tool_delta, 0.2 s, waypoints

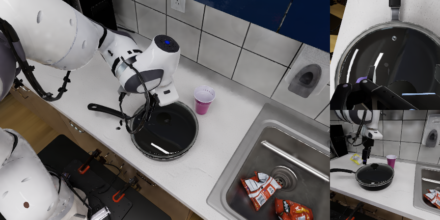R -58 736 515, -19 98 7, 29 -1 96, 87. Camera 887, 0 82 57, 100 0 0

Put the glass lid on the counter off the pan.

R454497478501480501500
